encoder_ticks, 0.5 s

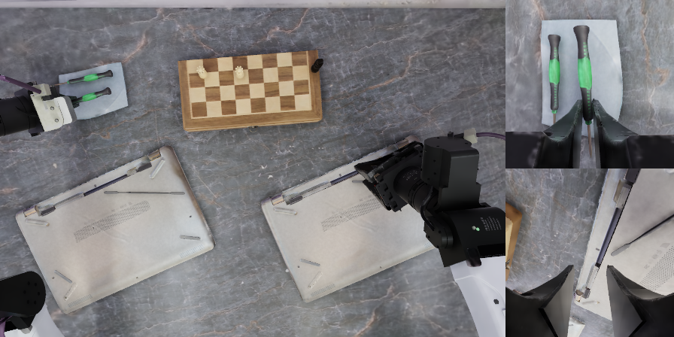R joints 5 112 86 -43 -5 63, 427 -214 74, 33 13 -93, -77 -54 -35, 34. L joints 15 153 147 -71 45 91, 563 352 54, 33 -64 -69, -94 -22 -24, 9. Camera 457 5 739, -3 0 -100, 0 -100 0
2108,3321,3022,1554,1989,2761,34,2213,3792,3725,1240,2555,3088,9

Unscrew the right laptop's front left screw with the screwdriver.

2207,3256,2901,1961,1805,2380,34,2087,3490,3256,1549,2601,3095,0
